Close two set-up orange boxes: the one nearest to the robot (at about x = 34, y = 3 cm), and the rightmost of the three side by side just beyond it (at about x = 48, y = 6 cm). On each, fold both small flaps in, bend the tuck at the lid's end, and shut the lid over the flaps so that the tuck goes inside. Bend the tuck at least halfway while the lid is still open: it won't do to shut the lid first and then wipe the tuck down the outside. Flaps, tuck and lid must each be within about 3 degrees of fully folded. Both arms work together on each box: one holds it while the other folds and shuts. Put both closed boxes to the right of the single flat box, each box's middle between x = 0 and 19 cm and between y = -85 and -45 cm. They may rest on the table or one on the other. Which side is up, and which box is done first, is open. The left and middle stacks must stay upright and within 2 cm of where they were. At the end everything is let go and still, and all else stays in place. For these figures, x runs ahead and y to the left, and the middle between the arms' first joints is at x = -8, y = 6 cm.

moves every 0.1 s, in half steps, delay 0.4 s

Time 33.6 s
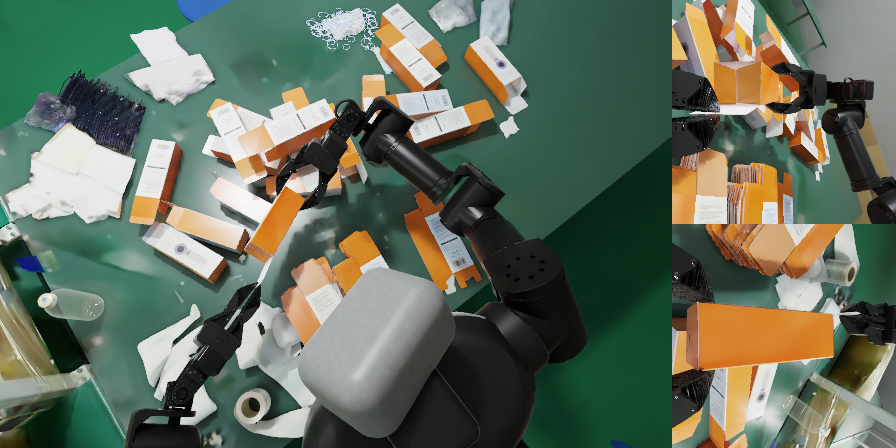C573 R469734337441552438419464546060e565694319 L457724287550531581575531442001e431679152

L502502505492518499500
L506502502488524497500
L502500505490520498500
L504502506492518499500
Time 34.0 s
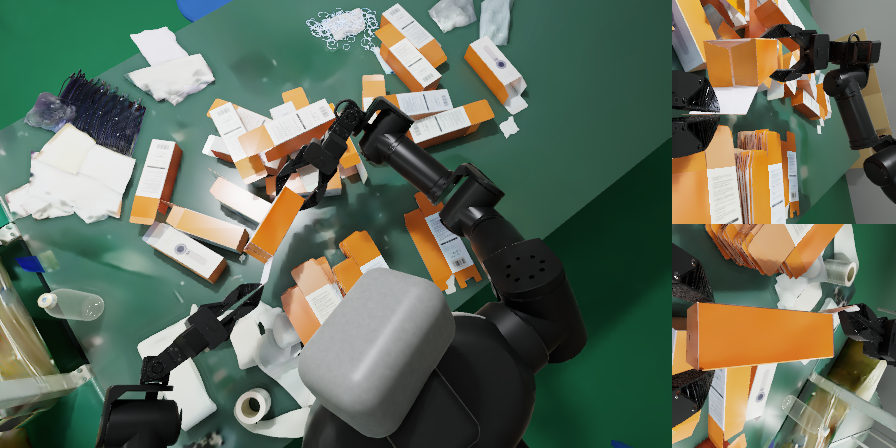C573 R469734337441552438419464546060e565694319 L459724286567539564560523423001e425681161

L505502504490520498500
L503502503490522498500
L502500505494514499500
L502500505494514499500
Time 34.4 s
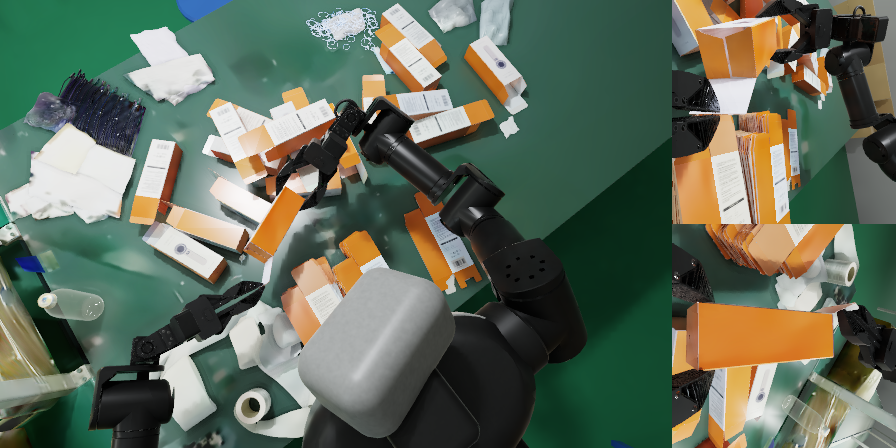C573 R469734337441552438419464546060e565694319 L460725286576542550548516414001e423685169

L503502503492518499500
L505502504490522498500
L505502504494514499500
L502500505492514499500
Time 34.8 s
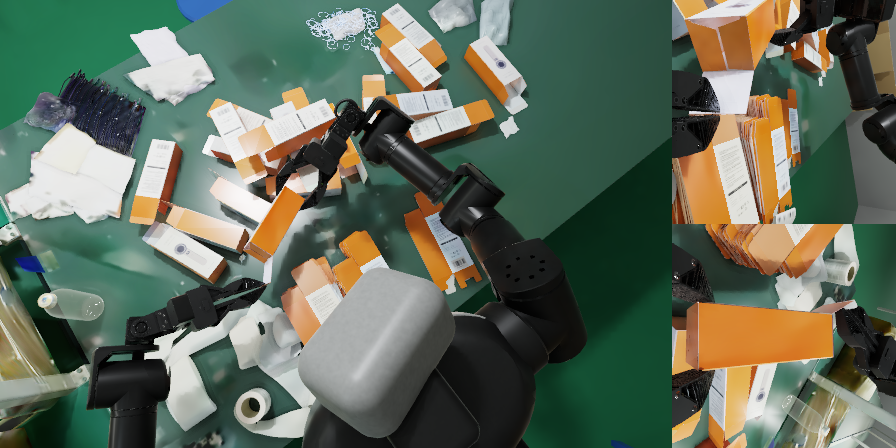C573 R469734337441552438419464546060e565694319 L460725286582544537537510408001e422688177

L502500505490520498500
L504500506490522498500
L504502506488526497500
L504500506486530498500e489486582
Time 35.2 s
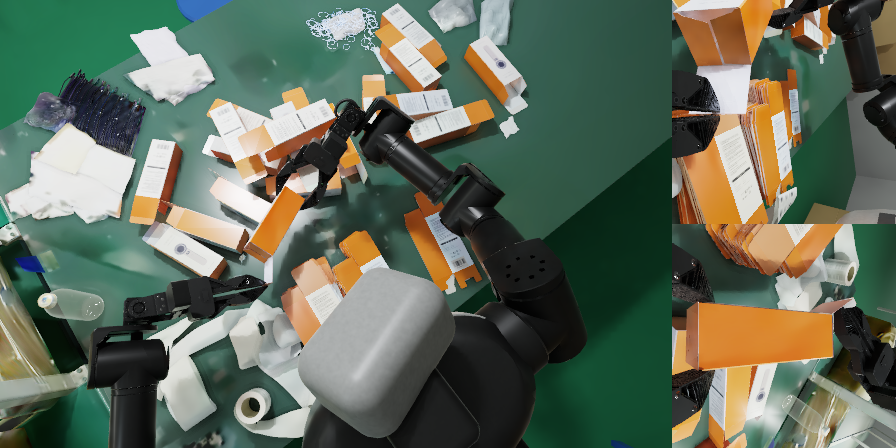C573 R469734337441552438419464546060e565694319 L461726286586545524525504403001e421690186

L503500508490520498500e484478558
L501500507496508500500
hold
R497498497
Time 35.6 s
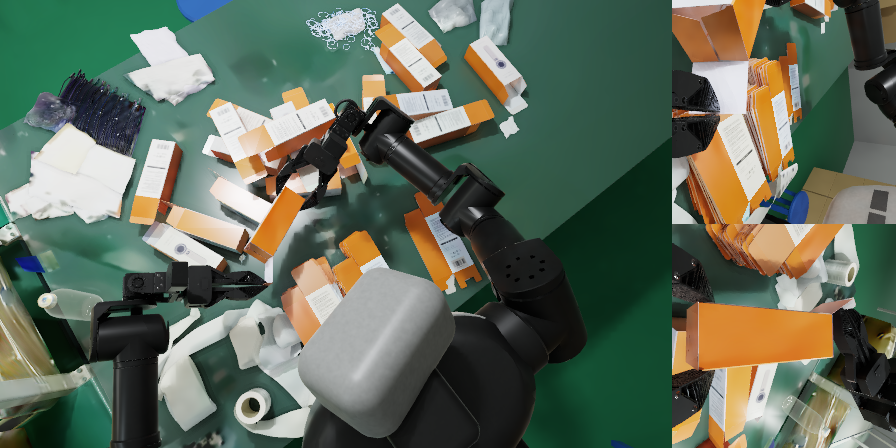C573 R469734337441552438419464546060e565694319 L461726286589545505508496400001e420691197

R497498497
R497498497
R497498497
R497498497
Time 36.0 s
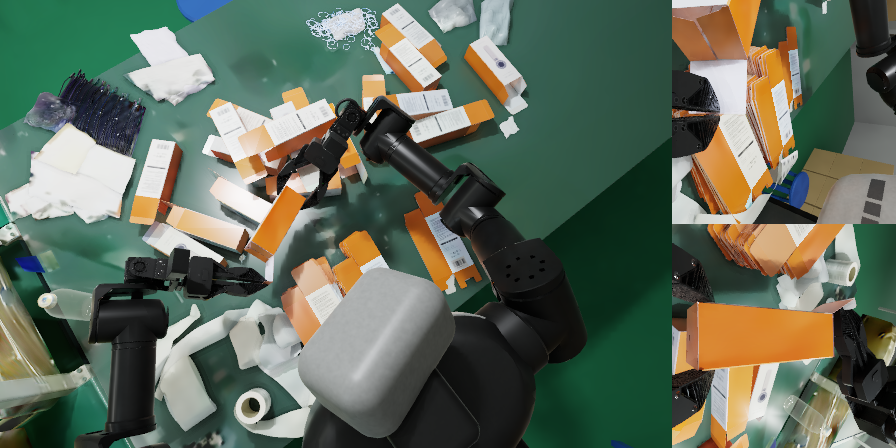C573 R469735337441552438419464547060e565694319 L461726287590544498501492400001e419688202

hold
L499498502508484501540
L496498500514470502540
L493498495518464503540
R504504502 L497500486516466503536
R503504503 L508502486516466503524
R503502503 L515508491516466503515
L519510491516466503506
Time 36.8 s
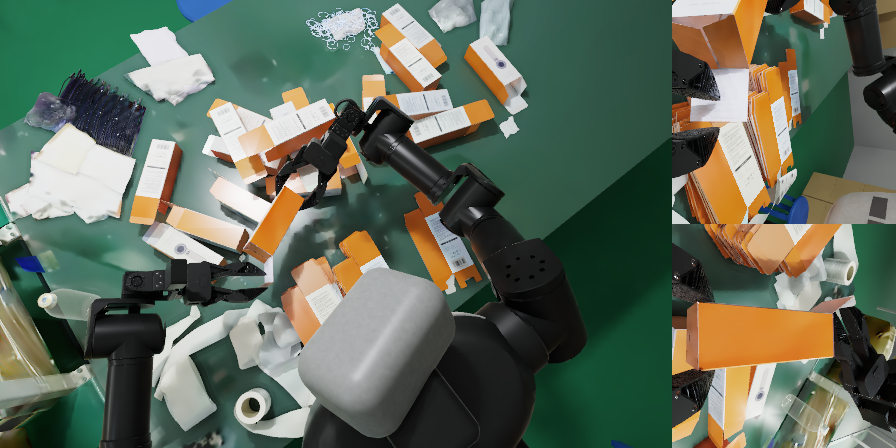C573 R468734336441552438419464547060e565694319 L461725288588545514516500401032e418687194

L518510493516466503500e503460427
L518510499516468503500
L520510504514468502500
L519510510514466502500
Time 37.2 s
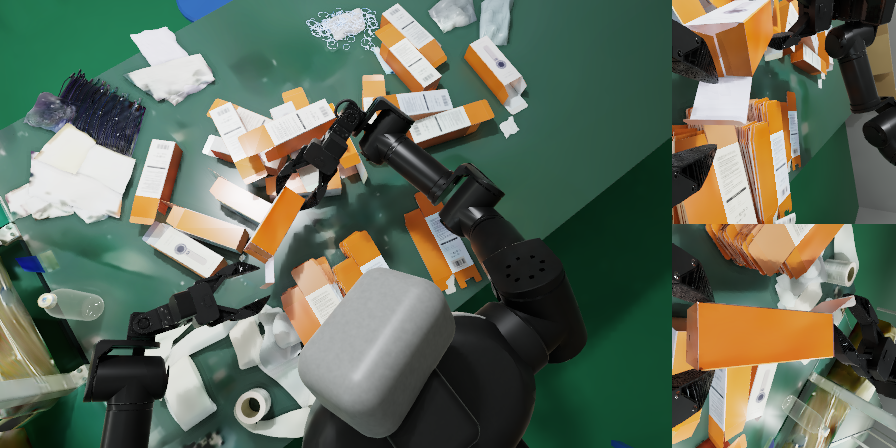C573 R469734336441552438419464546060e565694319 L461726288579543543541513410061e418683176

L518508514516466503500
L512506518517468501500
L508502521515468500500
L507500514509480499500
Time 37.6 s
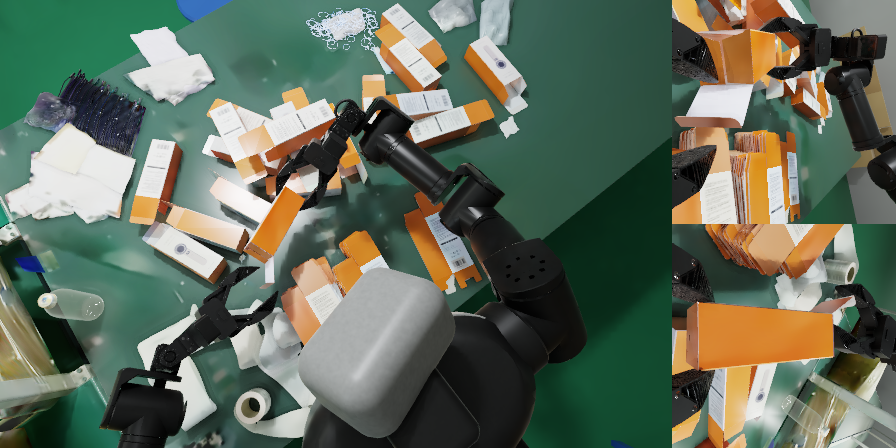C573 R469734336441552438419464546060e565694319 L463727291564538567562525426062e419677165

L502496501505488498500
L480490500506486501500
L477488499508484501500
L477486499510484502500
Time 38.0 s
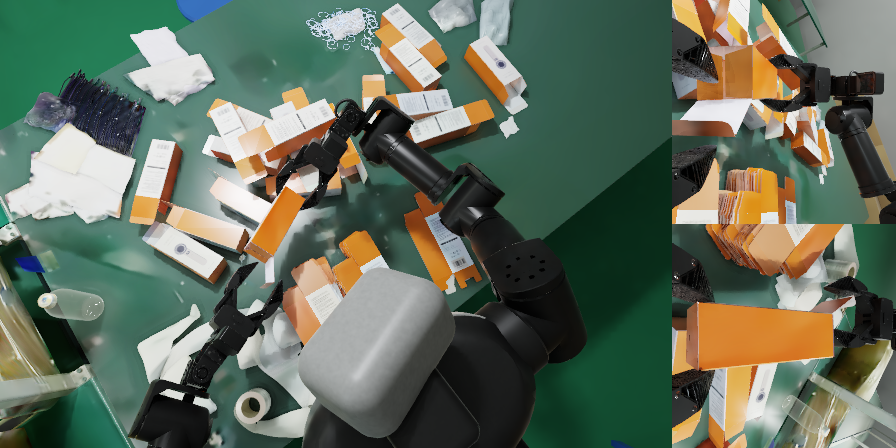C573 R469734337441552438419464546060e565694319 L463728296545530584577534446062e422678161

L488492497506490501500
L488492497
L480488500
L473486502502498501500
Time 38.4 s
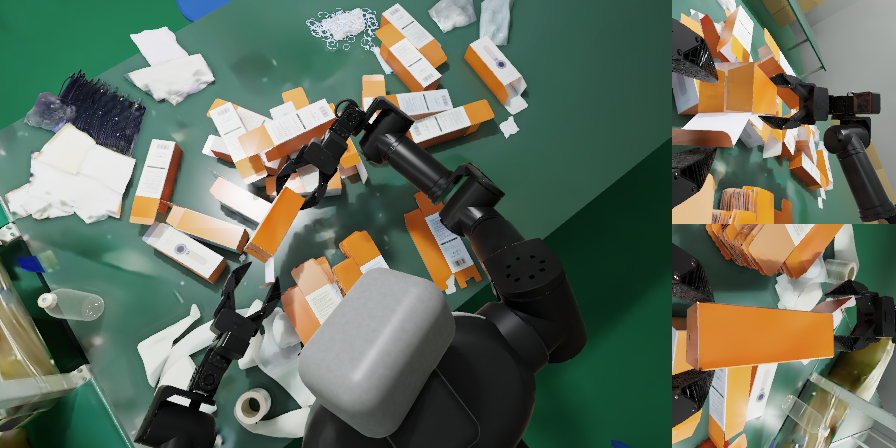C573 R469734337441552438419464546060e565694319 L459725296536525590582537457062e423677159

L471488501
L480492500500496500500
L482496506497502501500
L486494513496508500500
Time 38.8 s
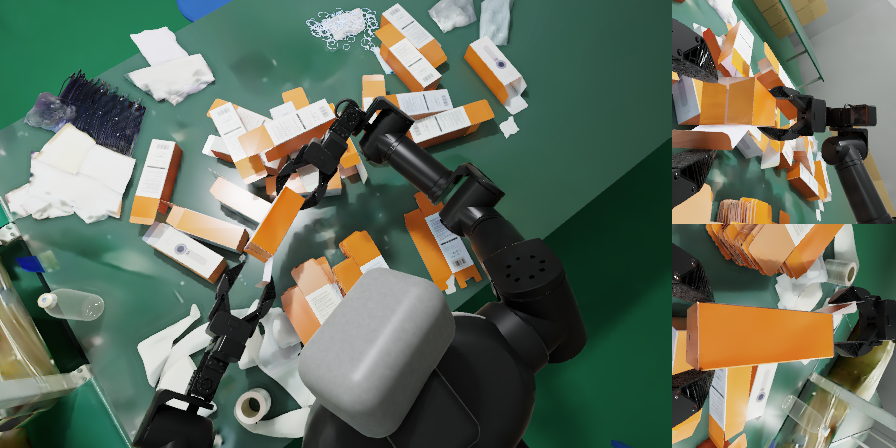C573 R469734337441552438419464546060e565694319 L456723296533523592584538460062e423675158

L475488522496510500500
L475488522496510500500
L480492516497506501500
L486492518
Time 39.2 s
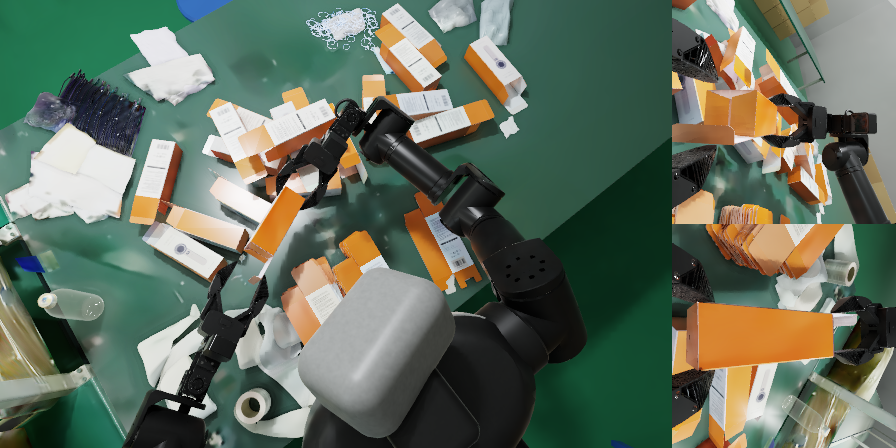C573 R469734337441552438419464546060e565694319 L452722297533524591583537459062e422674158

L490496524
L488494528
L490496524
L494498524
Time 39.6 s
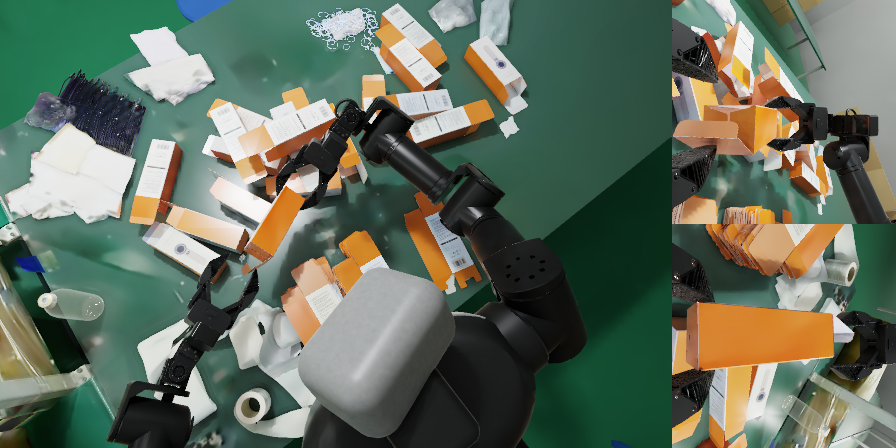C573 R469734337441552438419464546060e565694319 L448721300538527588581536454062e421675161

L500502526
L503502523
L504502521
L506502518
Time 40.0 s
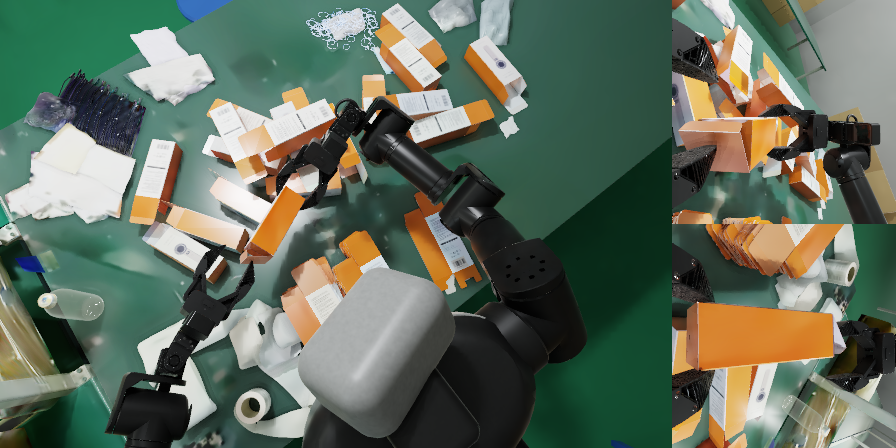C573 R469734337441552438419464546060e565694319 L446720305538527588581536454062e421679164

L505502513
L507504509
L505504509
L504502506
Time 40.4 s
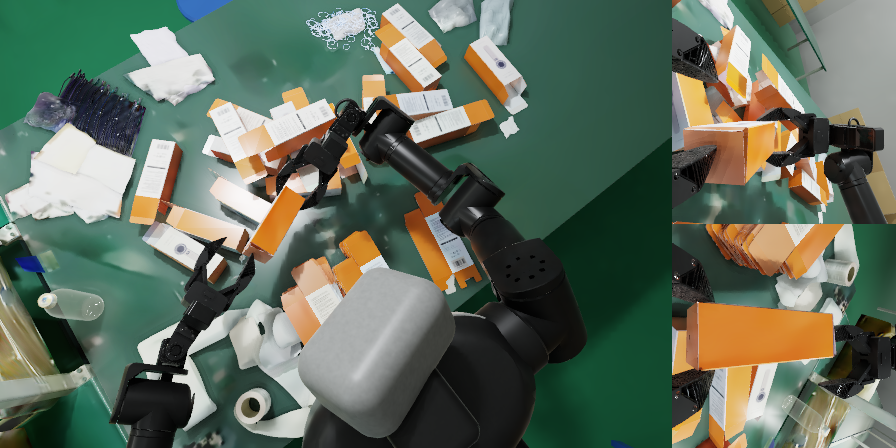C573 R469734337441552438419464546060e565694319 L446720309538527588581536454062e422683167

R497498497 L503502503
R496498494 L494478484503512508509
R496498494 L484452467506524516509
R497500497 L464438461510528524518
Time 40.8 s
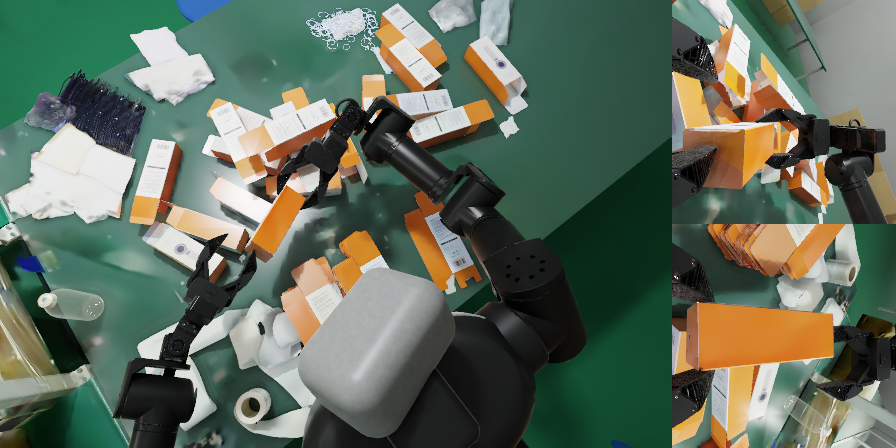C573 R469735337441552438419464547060e565694320 L447721311538527588581536454063e422684169

L463440460510528524514
L463442460508528523519
L464440461508528523514
L474462478531528550509
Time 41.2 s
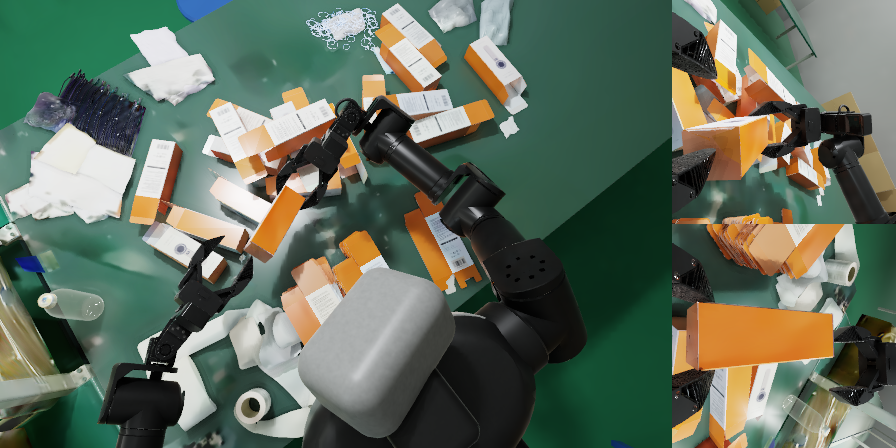C573 R469734337441552438419464546060e565694320 L446715307547527584572543446071e420680168

L487486495554530573500
L497500501560532578500
L493496506562532579500
L491490507565532578500
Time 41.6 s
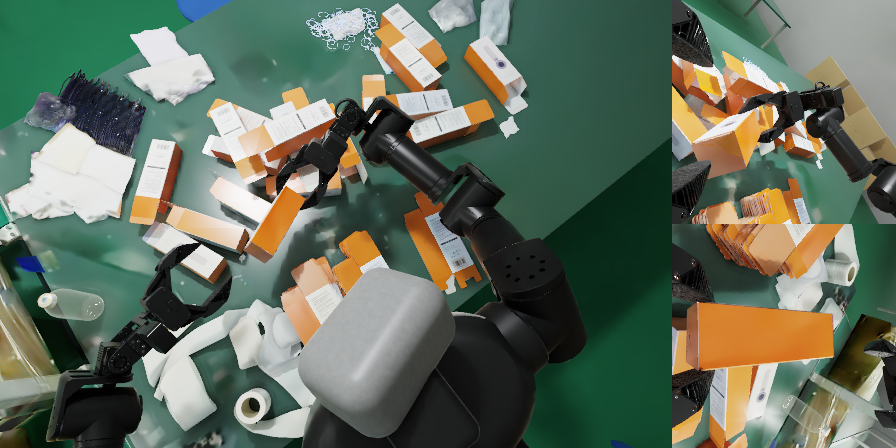C573 R469734337441552438419464546060e565694319 L440704299558531575549561438090e416673167

L492486508562530574500
L492486508538516544500
L495482507516506513500e510522513
L499494502e506512507
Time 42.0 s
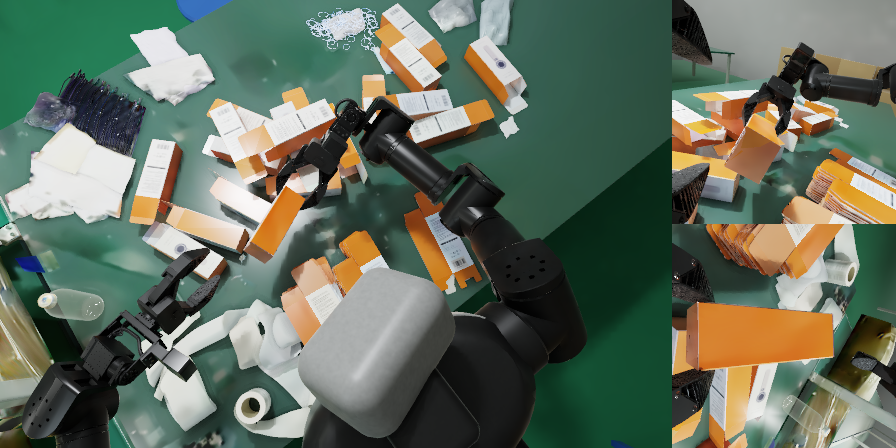C573 R469734337441552438419464546060e565694319 L440704298559532574490594467093e417679173

hold
hold
hold
hold
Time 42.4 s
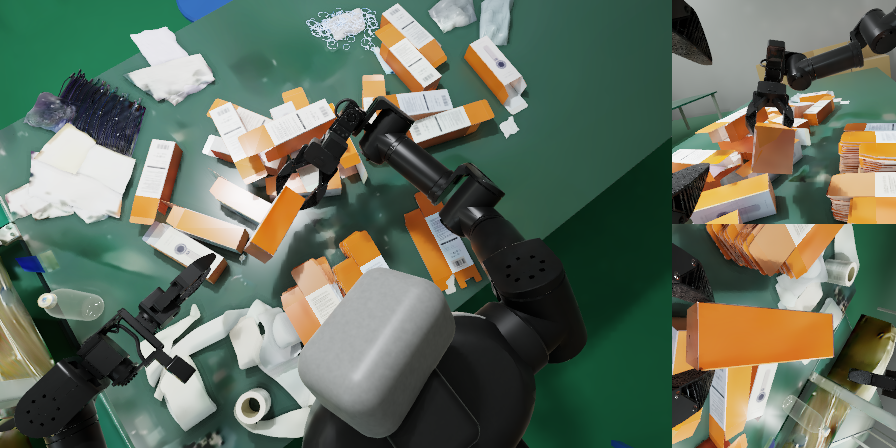C573 R469734337441552438419464546060e565694319 L439703298559531575463592491093e419685177

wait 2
R525472498
R551442498
R568430503
R569430501e591472515
R568432498e592460519
R572436500
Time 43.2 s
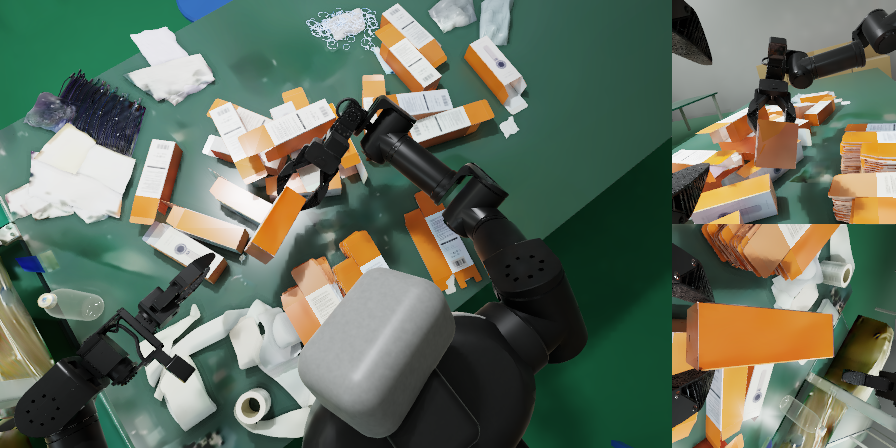C573 R471731336441551437419464547060e569694320 L439703299559531575463592492093e419685178

R568436494
R566432498
R567430500e573444507
R567430500e573436507
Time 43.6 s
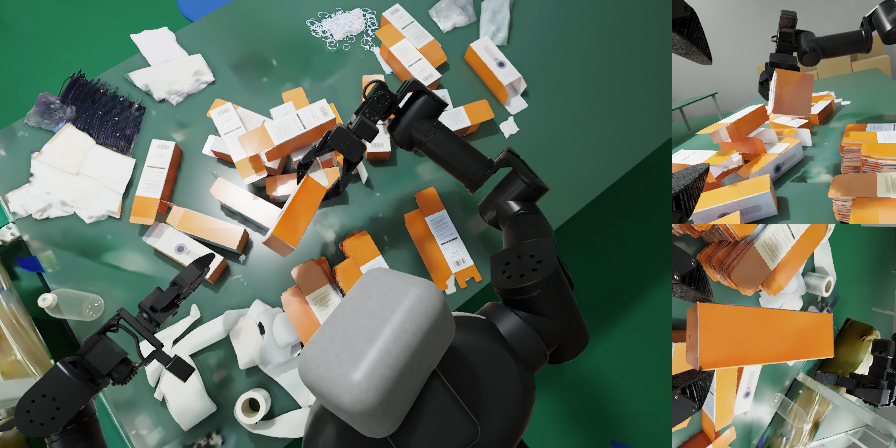C573 R484716336441551438420463547060e586689322 L439703299559531575463592492093e419685178

R543462501
R515490500
R503504499
hold
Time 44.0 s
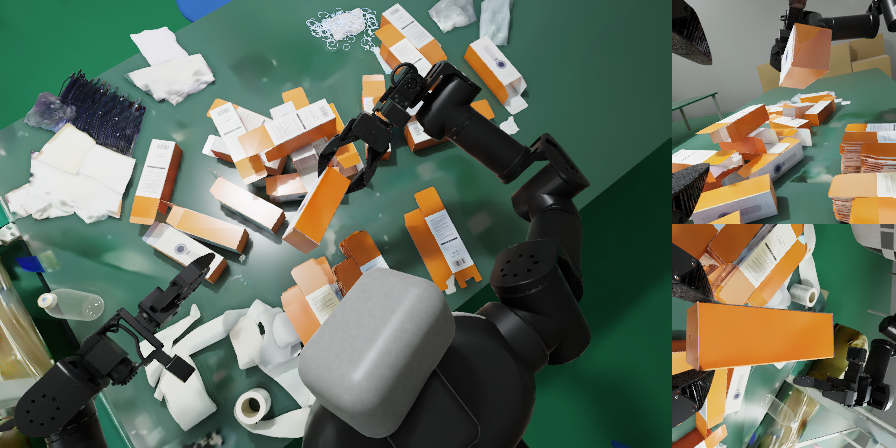C573 R497701335441551437419463547060e599682323 L439703299559531575463592492093e419685178

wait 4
R503504503e501502498
R505510513496508500490e505506493
R509518525490516502490e513514484
R519532538484524502490e519520476
R528544551480532500490e523526466
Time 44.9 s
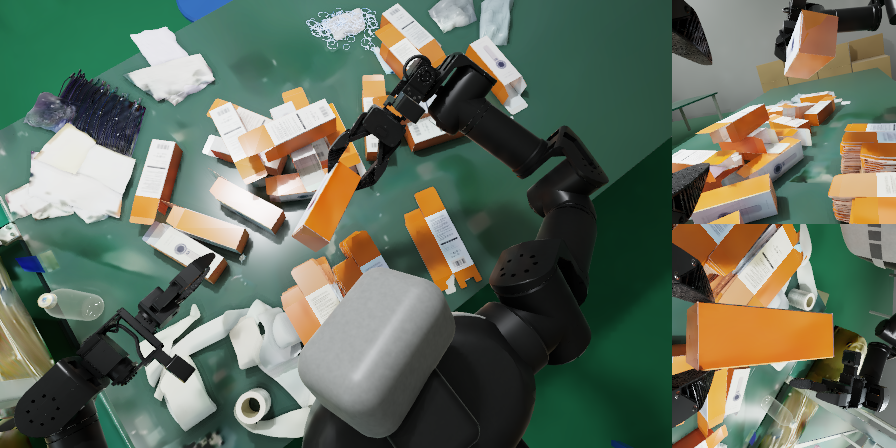C573 R501698335441552438419464546060e604677323 L439703299559531575463592492093e419685178

R543558562477540499490e531528457
R564572570475548498490e537528448
R587588576474554495490e545526441
R615600577473558491490e548520433
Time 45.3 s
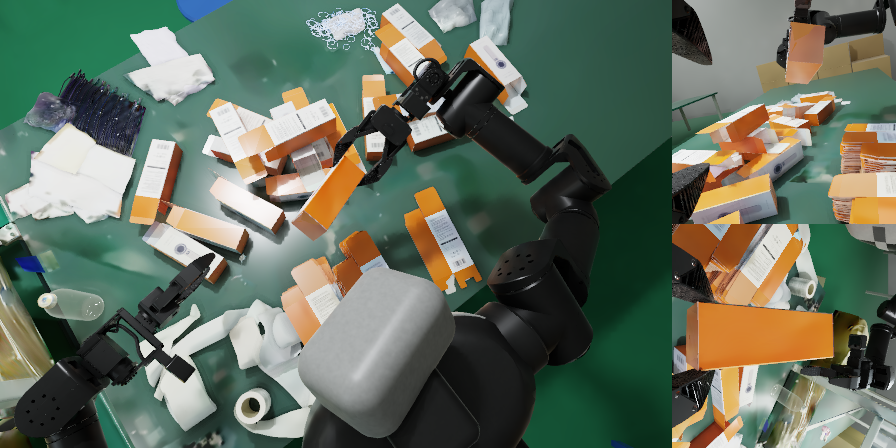C573 R504703342433547442426468559060e607680319 L439703299559531575463592492093e419685178

R642608575474560489490e551512430
R671612568476562485490e553504427
R697614558478564480490e556494424
R722608544480566476490e557484422
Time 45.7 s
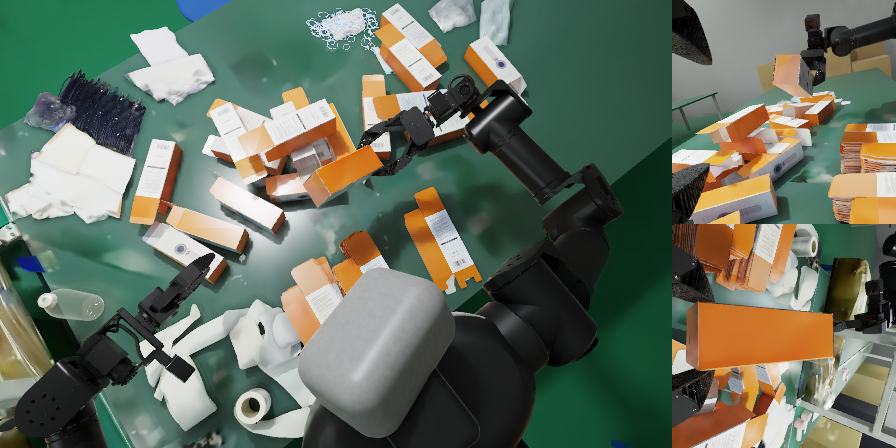C573 R518718356418541461450481585060e614684309 L439703299559531575463592492093e419685178

R741596526483564473490e555474426
R751578509486560472490e552466429
R750556495488556471490e546460437
R743536486493550471490e539458443
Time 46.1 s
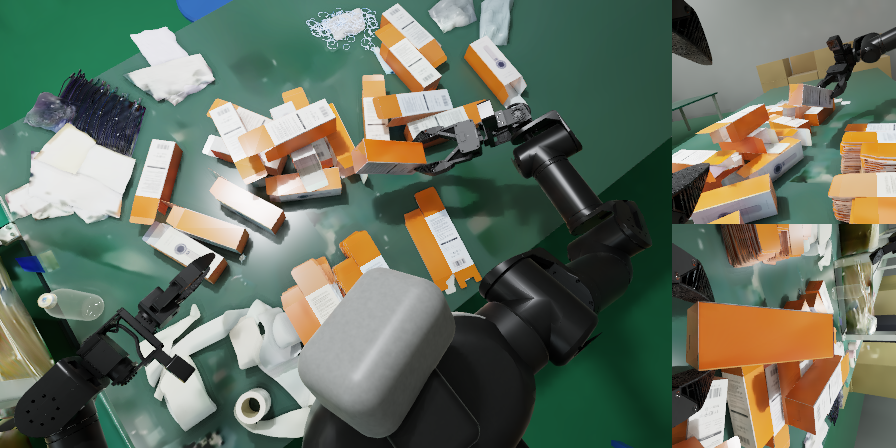C573 R552740370412547492490500600060e625685295 L439703299559531575463592492093e419685178

R723518477495544472490e534456451
R696504474496538474490e528458460
R661492475498530480490e522464468
R620488479500522485490e514472478
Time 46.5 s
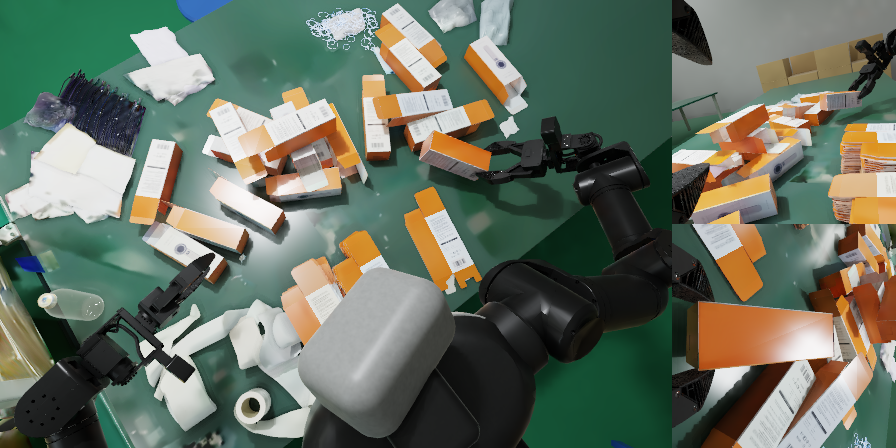C573 R601754372426564520531506595060e635678282 L439703299559531575463592492093e419685178

R571490487499512491490e508484486
R528494495500504496490e502494494
R507498499
hold
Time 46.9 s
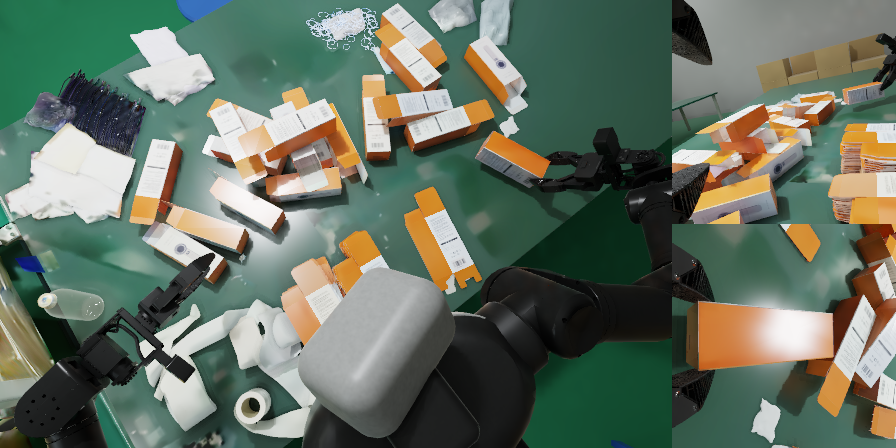C573 R637755367444575535554502584060e640671275 L439703299559531575463592492093e419685178

hold
hold
hold
hold
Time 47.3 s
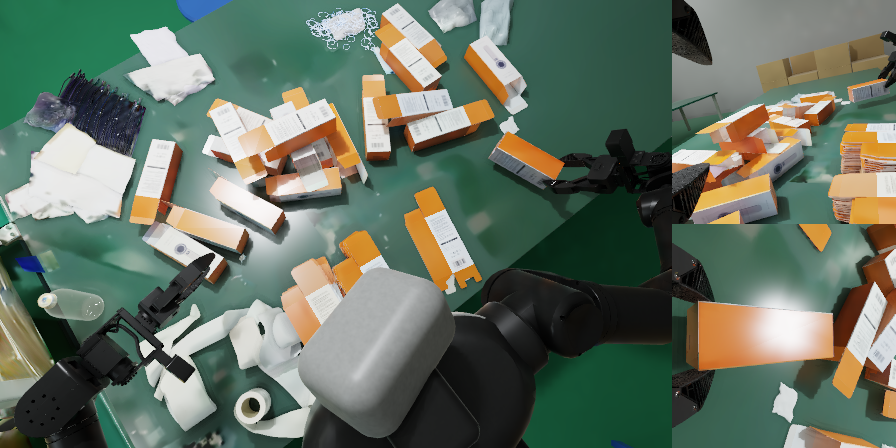C573 R643754366447577536556500583060e641669274 L439703299559531575463592492093e419685178

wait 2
R499512502
R500524500
R498532499
R497522503
R496520505
R498524504
R498530504
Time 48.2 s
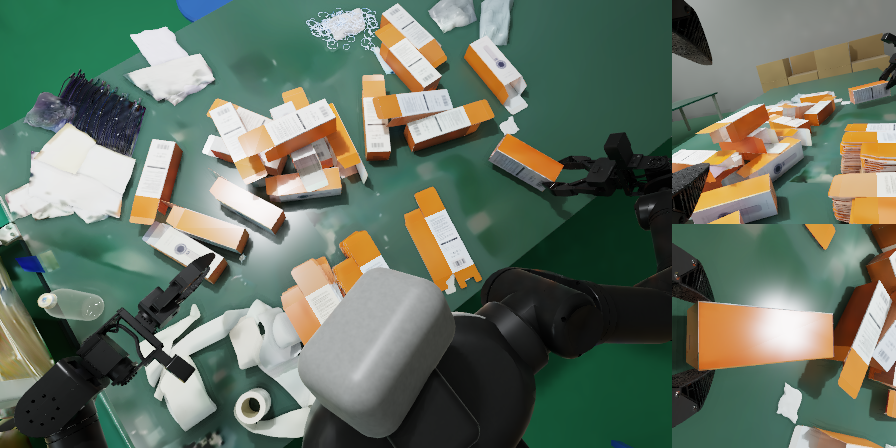C573 R643757366447577536557500582060e640671274 L439703299559531575463592492093e419685178

R498524504
R497510503500500500533
R497500503500500500533
R497500501500500500528
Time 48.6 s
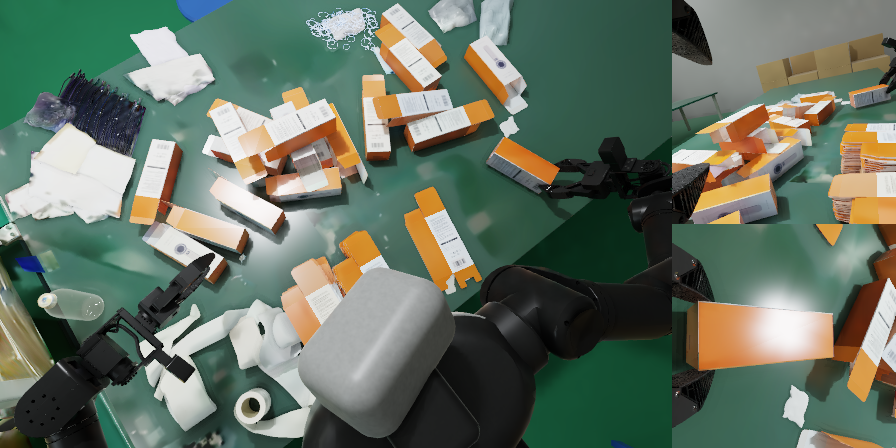C573 R643762366448577537557500582060e638674277 L439703299559531575463592492093e419685178

R502500501500500500514
hold
hold
hold
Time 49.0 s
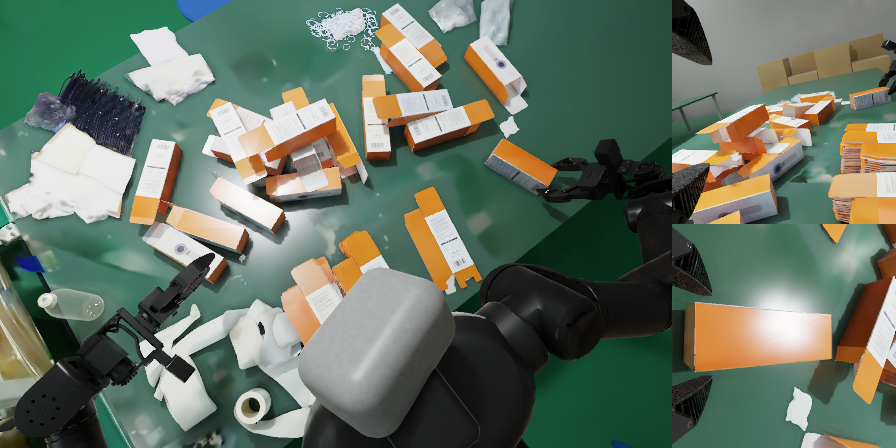C573 R643764366447577537557500582084e637675278 L439703299559531575463592492093e419685178

hold
R501458498
R502416494
R492398488
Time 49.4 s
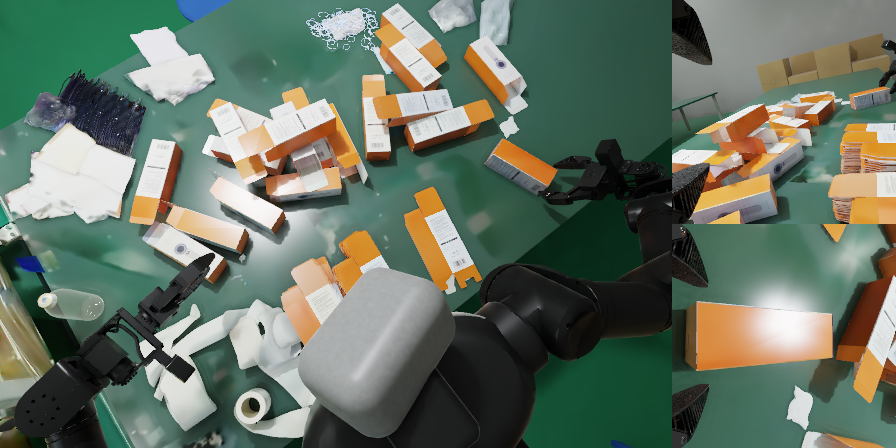C573 R643764366447577537557500582092e638674277 L439703299559531575463592492093e419685178

R479406478502500501500
R457412473503498503500
R446416473503498503500
R438416472503496503500
R438416472505496504500
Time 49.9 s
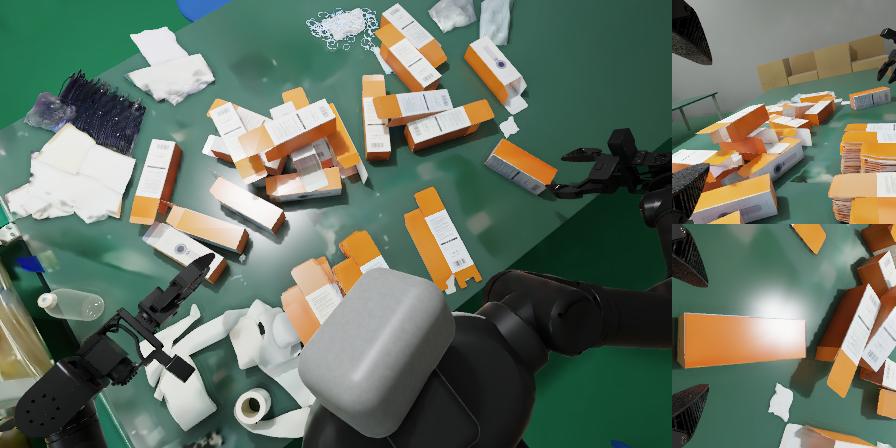C573 R641749365447576537557500582092e642666270 L439703299559531575463592492093e419685178

R438418472505498504500
R438420472505498504500
R438418472505496504500
R438418472503498503500
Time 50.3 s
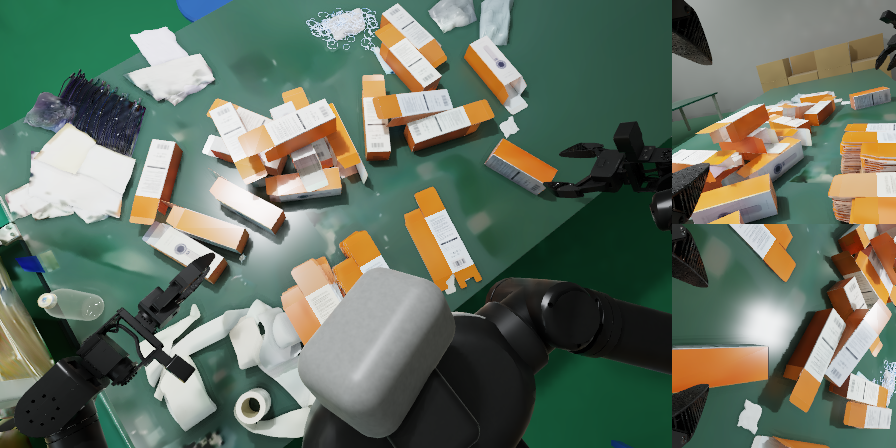C573 R629733360444574537556500583092e644657257 L439703299559531575463592492093e419685178

R439418474503498503500
R437418473505498504500
R439420474505498504500
R440420472503498503500
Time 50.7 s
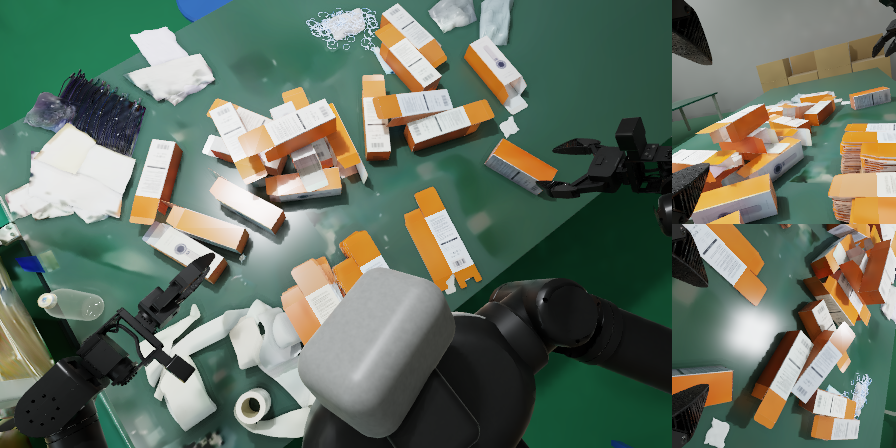C573 R616717354440571538554500584092e643651247 L439703299559531575463592492093e419685178

R466450483
R492482494
hold
hold
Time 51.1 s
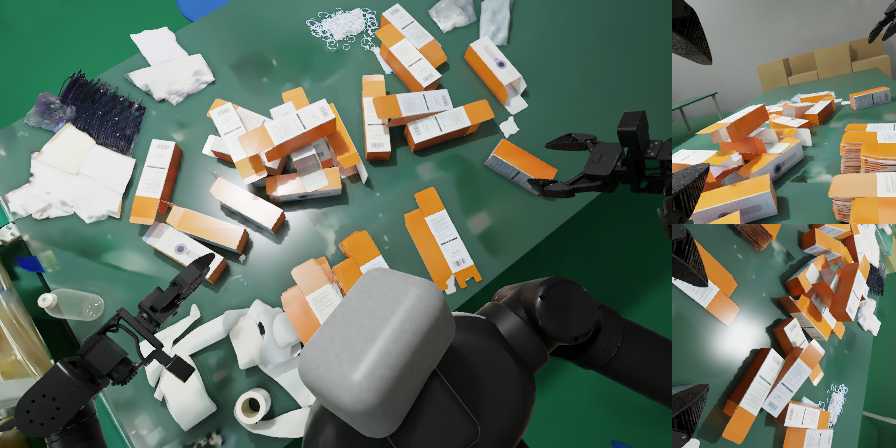C573 R603701349437567539553501585092e642646239 L439703299559531575463592492093e419685178

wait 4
R499502502e500504500
R495508507500504504500e500512500
R487516514502506510500e499524502
R481526520502510516500e500538504
R473534528500514520500e499550508
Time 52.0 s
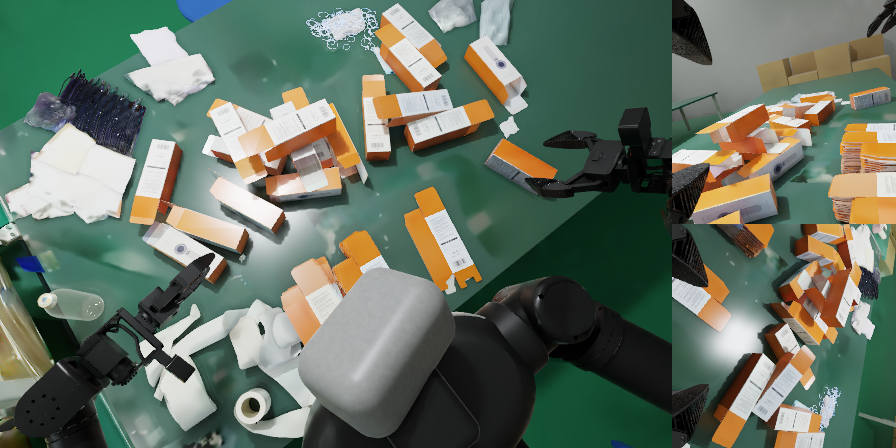C573 R600697348437567539553500585092e641645237 L439703299559531575463592492093e419685178

R463542532499516523500e496562514
R449550537497516527500e492572518
R439556541496518531500e490580524
R424562541493518532500e484586528
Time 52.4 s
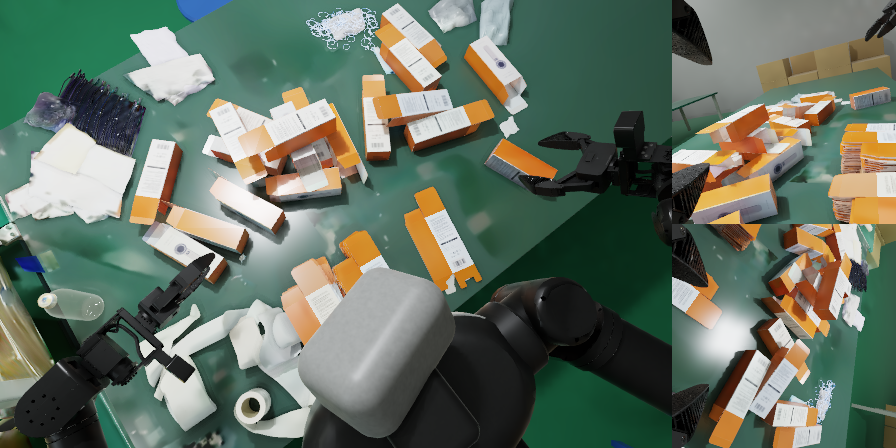C573 R598700351435562544558503581092e641650238 L439703299559531575463592492093e419685178

R407566541490516533500e479590534
R387566541489514532500e473592543
R369566538485512531500e466592551
R347564533483508530500e458592558
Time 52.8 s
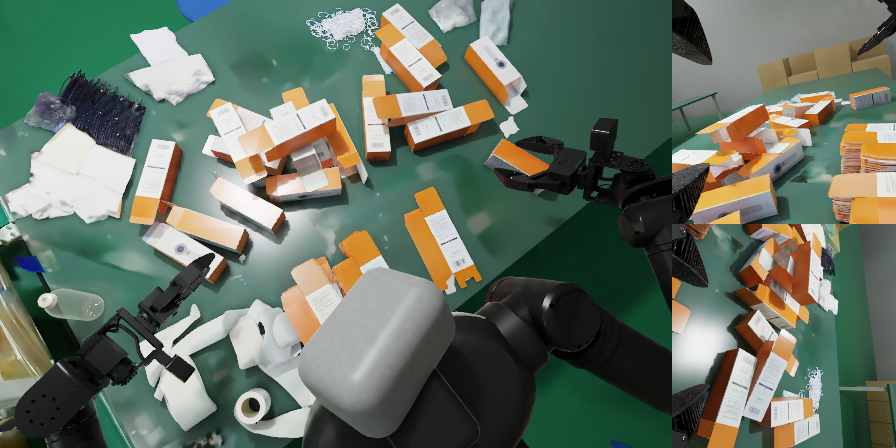C573 R589710359431551552567516573092e639664241 L439703299559531575463592492093e419685178

R329558525482504527500e450590566
R313550512479498524500e444584572
R298538499479492519500e439576578
R290526487481488514500e434566583
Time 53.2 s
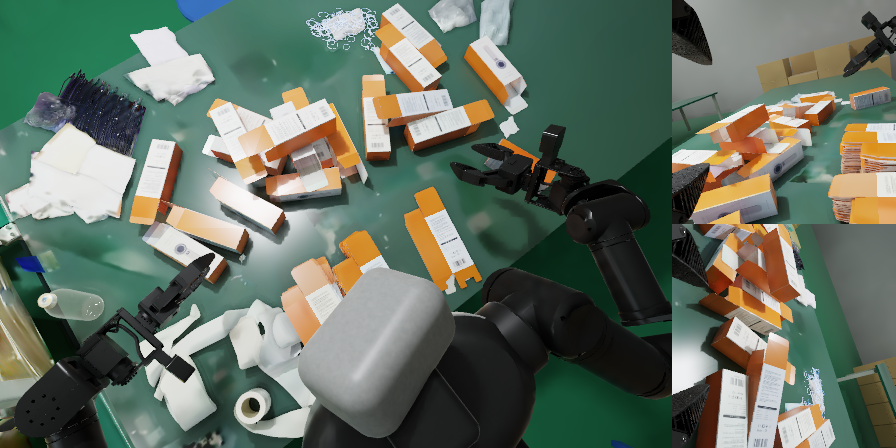C573 R568724367428541556569537562092e633681249 L439703299559531575463592492093e419685178

R288518471483484508500e431556586
R293510456486480503500e428546589
R303502442489476495500e425536590
R316496431493474491500e424526592
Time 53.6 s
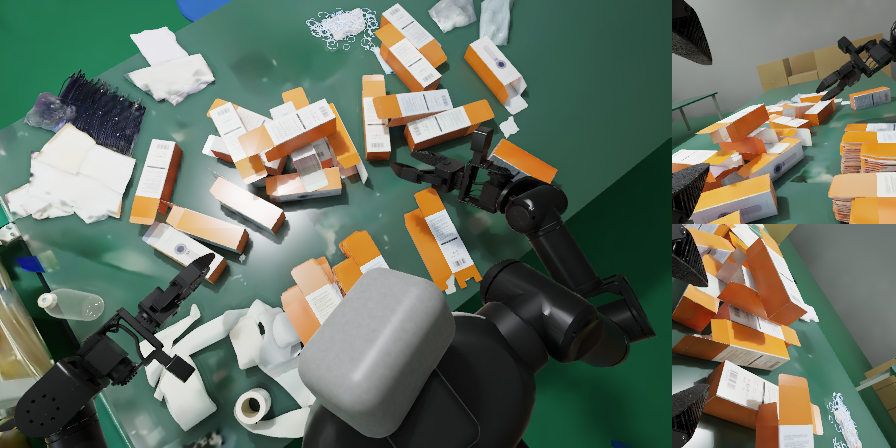C573 R532735369423539550563555554092e622697263 L439703299559531575463592492093e419685178

R334492425497472486500e427514591
R357496422502472481500e428504589
R380498425509474478500e432494584
R402502428513474475500e436486579
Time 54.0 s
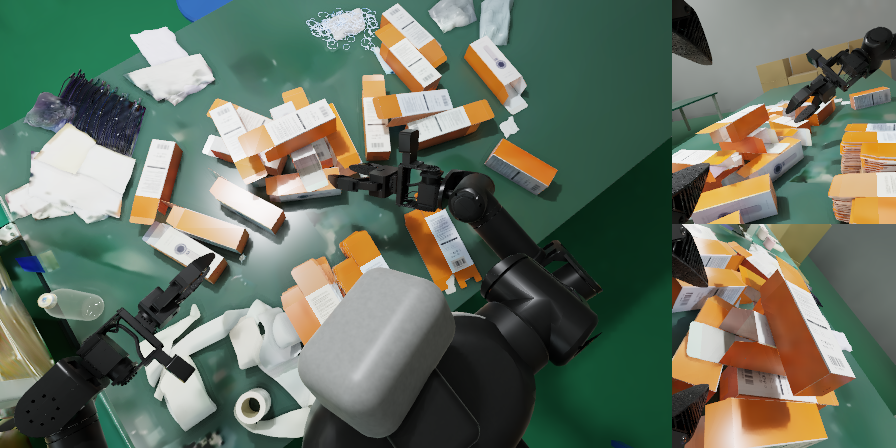C573 R493739360418545536557560556092e608706280 L439703299559531575463592492093e419685178

R426506434516474472500e438480574
R445506451521478472500e442474569
R462510462522480473500e449470563
R477512473522482473500e456468557
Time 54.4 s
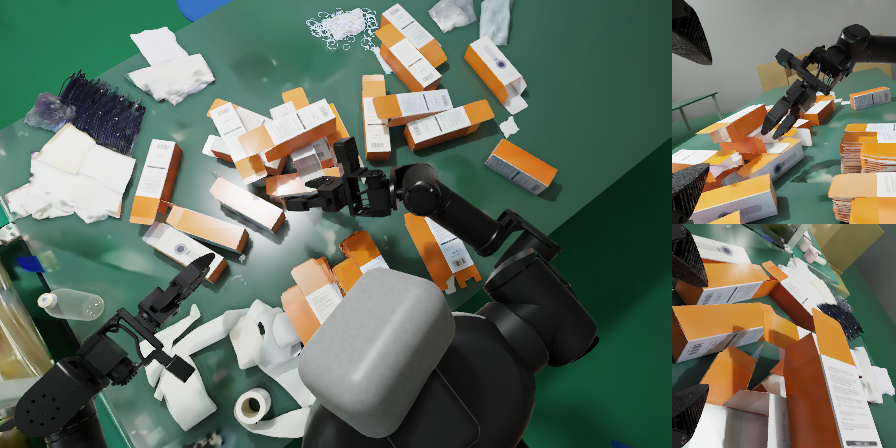C573 R467739345420556523555551566092e594706296 L439703299559531575463592492093e419685178

R491512485524486473500e461468551
R498510495524490475500e466468544
R503510499522490479500e473470538
R506506507519492482500e479474530
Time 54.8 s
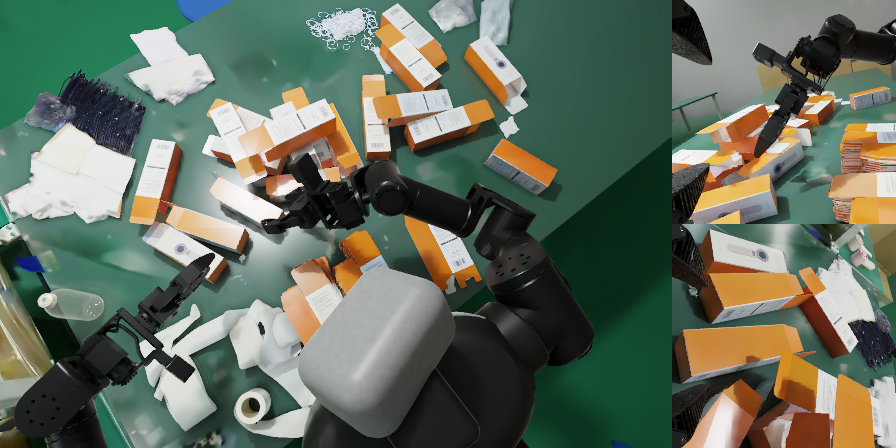C573 R457741335430568521553530579092e583702309 L439703299559531575463592492093e419685178

R509506510517494485500e484478523
R507504509513496490500e490484518
R506504507507498494500e495490511
R504502506e498494506
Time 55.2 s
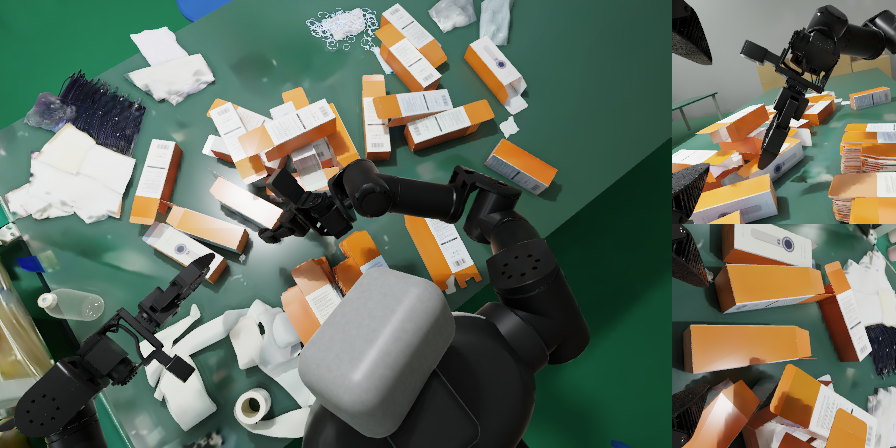C573 R456743333440575527550510586092e577697317 L439703299559531575463592492093e419685178

R504502506
R503502503
R503502503
hold
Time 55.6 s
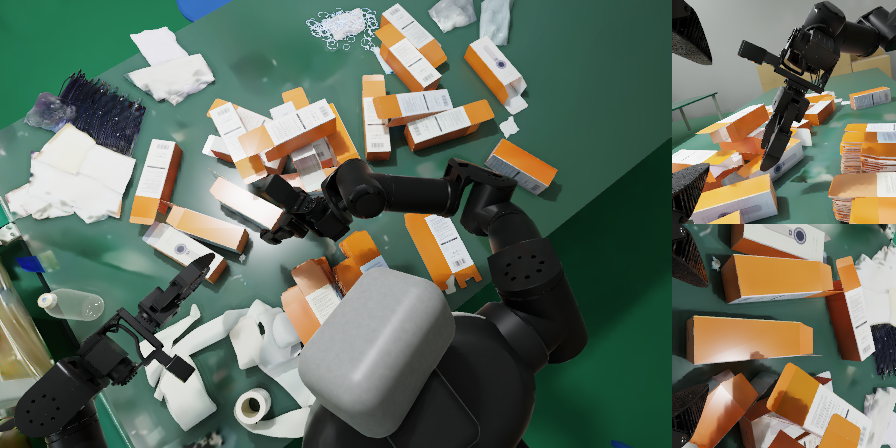C573 R457744334443576531548501588092e574694320 L439703299559531575463592492093e419685178

hold
hold
hold
R497512503500500500482
R493522506500500500482
